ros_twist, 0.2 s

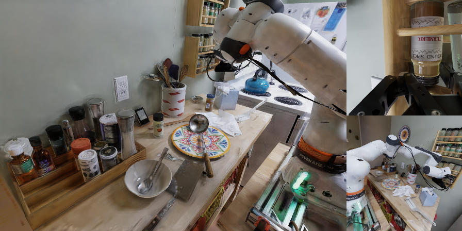R 731 -448 299, 85 -49 -16, 50 87 0, 43. Camera 28 646 459, 62 -63 -46, -69 -72 5

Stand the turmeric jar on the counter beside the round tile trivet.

twist: {linear: {x: 0.001, y: -0.002, z: -0.002}, angular: {x: 0.00, y: 0.00, z: 0.00}}
gripper: {position: 0.044}
